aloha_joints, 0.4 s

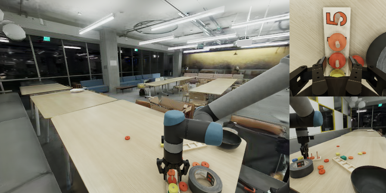R joints -181 -79 120 -130 -90 70, 472 129 36, -3 0 -100, -94 -33 3, 46. Camera 401 542 511, 42 -87 -26, -90 -43 -1
[-3.151, -1.372, 2.094, -2.266, -1.570, 1.222, 0.54]

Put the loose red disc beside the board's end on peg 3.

[-3.156, -1.404, 2.072, -2.214, -1.570, 1.217, 0.58]
